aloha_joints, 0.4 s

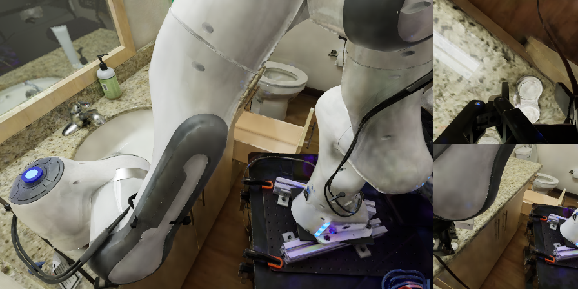R joints 17 16 4 -128 -3 145 6, -195 509 22, 0 0 -100, -96 -27 0, 56. Camera -356 276 608, 68 4 -73, 6 -100 0
[0.293, 0.283, 0.074, -2.237, -0.047, 2.527, 0.107, 0.63]

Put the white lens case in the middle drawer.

[0.285, 0.315, 0.077, -2.221, -0.042, 2.539, 0.074, 0.64]
